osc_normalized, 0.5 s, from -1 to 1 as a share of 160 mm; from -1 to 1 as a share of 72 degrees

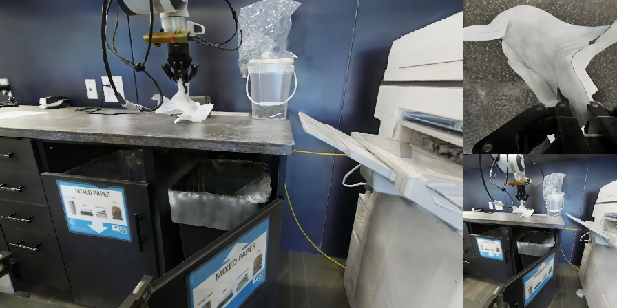R 804 114 135, 13 0 -99, 1 100 1, 13. Camera 35 -243 161, 93 22 -30, 23 -97 0

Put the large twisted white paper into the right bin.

[-0.001, -0.001, 0.003, 0.000, 0.000, 0.000, 0.99]
